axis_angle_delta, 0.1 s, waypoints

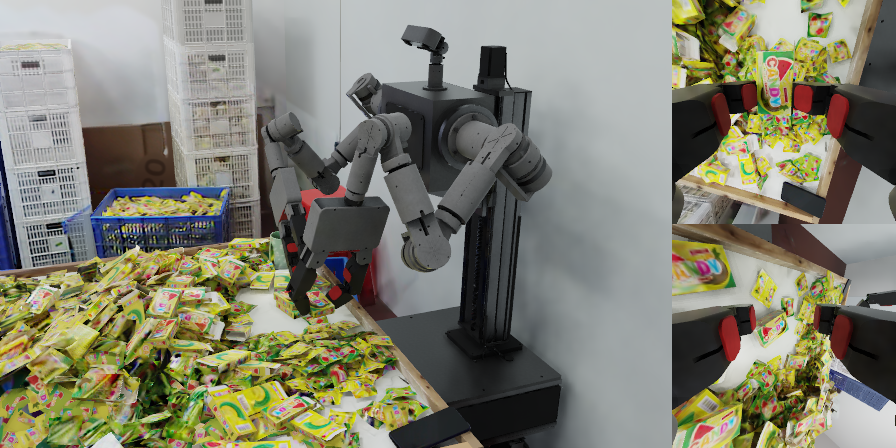R 383 -19 102, 0 71 -70, 1 70 71, 106. L 434 303 148, 16 -24 -96, -99 -10 -14, 28. Camera 903 1675 883, -32 -88 -34, -94 34 0

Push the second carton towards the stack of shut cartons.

right position: 2.3 -6.5 0.6; rotation: 0.41 0.01 0.91 8.9; gripper: 10.6
left position: 0.0 0.0 0.0; rotation: -0.96 -0.18 -0.22 0.7; gripper: 1.8
